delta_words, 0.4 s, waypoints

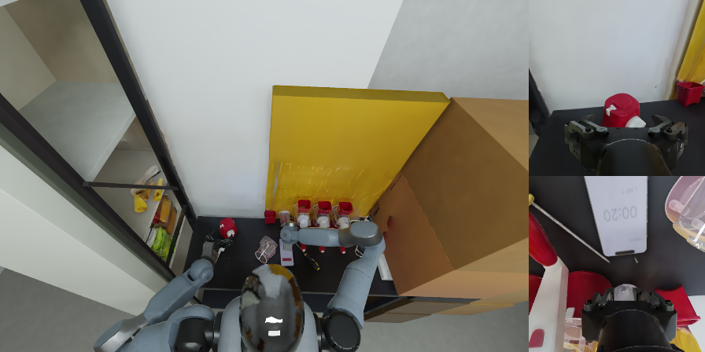R 170 1243 626, 6 83 55, -99 0 11, 34. L -197 1159 550, 15 49 86, 98 0 -17, 103. Camera 1275, 2 77 64, 100 -3 0

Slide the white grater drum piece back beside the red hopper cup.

R left 27 down 3 tipaway 0 close 1 L right 0 close 1
